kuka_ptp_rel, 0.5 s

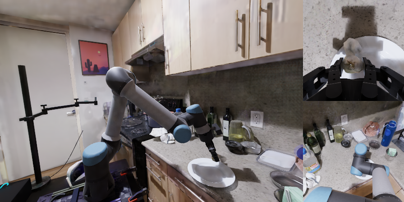R joints -214 -72 113 -153 -90 7, 588 -229 78, 32 -20 -93, -65 -76 -5, 36. Camera 22 -658 468, 42 90 -10, 90 -43 -6

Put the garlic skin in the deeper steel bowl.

PTP_REL {A1 2.88, A2 14.53, A3 -26.69, A4 13.39, A5 5.16, A6 -10.66}
GRIP(0.0)
